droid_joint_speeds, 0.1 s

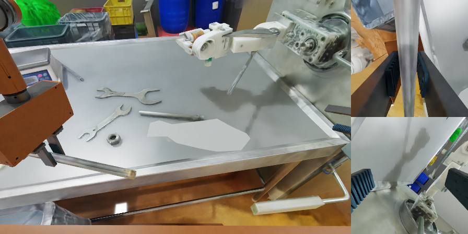R joints 75 33 -100 -126 -42 12 29, 418 -503 178, 79 37 -48, 15 65 74, 88. L joints -29 54 4 -114 55 -97 22, 262 289 215, -16 5 -99, 97 -17 -17, 19. Torso joints 98. Base. Camera 60 -1 567, 69 0 -73, 0 -100 0

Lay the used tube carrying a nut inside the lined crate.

[0.00, 0.00, 0.00, 0.00, 0.00, 0.00, 0.00, 0.00, -0.06, -0.55, 0.05, -0.10, 0.28, -0.09, -0.57, 1.00, 0.000, 0.000, 0.000, 0.00]
